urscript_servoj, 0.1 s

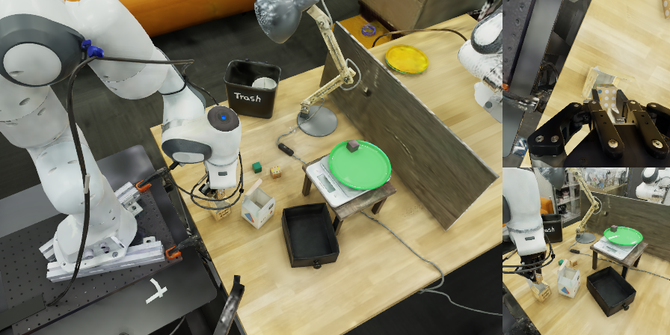R joints 2 -2 -11 -167 18 159 41, 312 -40 129, -6 13 -99, 92 38 -1, 28. Camera 110 -613 1103, 27 50 -82, 88 -48 0
servoj([0.0367, -0.0431, -0.1848, -2.9137, 0.3088, 2.7818, 0.7136])
rq_move(173)

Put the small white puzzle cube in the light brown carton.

servoj([0.0520, 0.0077, -0.1750, -2.8995, 0.3827, 2.8157, 0.6639])
rq_move(255)
